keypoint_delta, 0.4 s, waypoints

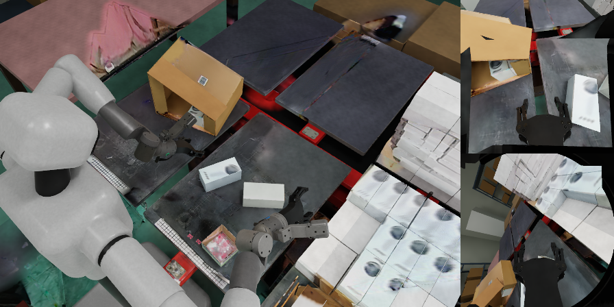R 230 969 506, 67 38 64, 22 73 -65, 72. L -127 1093 801, 53 68 51, 70 -1 -71, 71. Camera 1176, 0 82 58, 100 0 0

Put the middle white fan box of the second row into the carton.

R500500500499497503501503497 L515504416520488434567487478
